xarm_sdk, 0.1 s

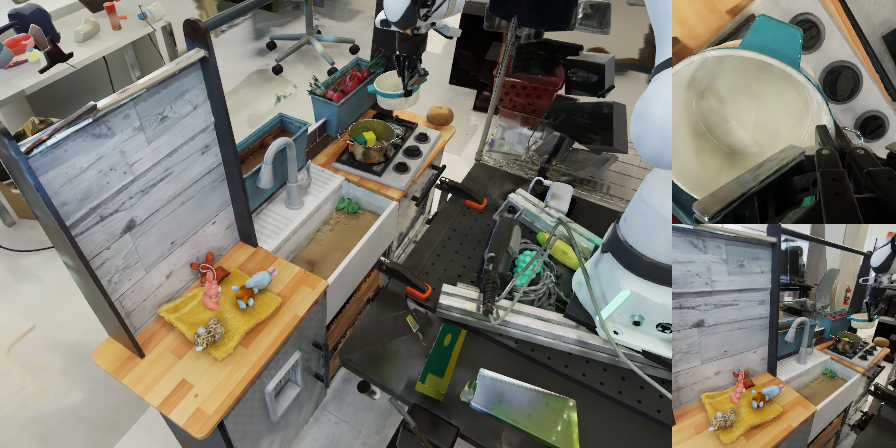R 608 -396 295, -2 -3 -100, -87 49 1, 5. Camera 103 625 926, 41 -57 -71, -81 -59 0
arm.set_servo_cartesian([608.3, -396.3, 295.1, 179.5, -2.0, -119.2])
arm.set_gripper_position(51)

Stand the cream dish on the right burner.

arm.set_servo_cartesian([622.5, -411.1, 251.1, 179.9, 0.0, -119.2])
arm.set_gripper_position(0)
